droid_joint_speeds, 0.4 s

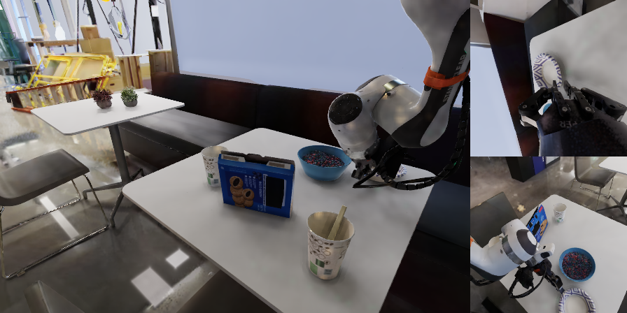R joints 5 34 -28 -131 -74 148 61, 409 -315 66, -13 -71 -69, 13 68 -73, 25. Camera 325 495 456, 53 -73 -43, -81 -58 -2

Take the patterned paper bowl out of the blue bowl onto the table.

[-0.04, 0.20, -0.03, 0.11, -0.05, 0.06, 0.06, 0.72]
